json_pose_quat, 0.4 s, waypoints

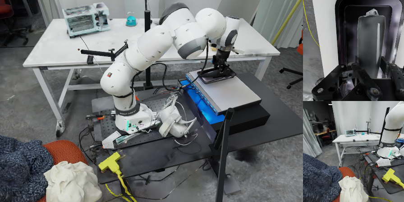R 618 148 146, -3 0 -100, 6 -100 0, 46. Camera -73 -768 888, 20 71 -68, 96 -27 0
{"arm": {"position": [0.618, 0.148, 0.146], "rotation": [0.001, 0.999, 0.032, -0.018], "gripper": 0.046}}

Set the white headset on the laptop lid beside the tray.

{"arm": {"position": [0.615, 0.149, 0.143], "rotation": [-0.001, 0.999, 0.032, -0.018], "gripper": 0.066}}
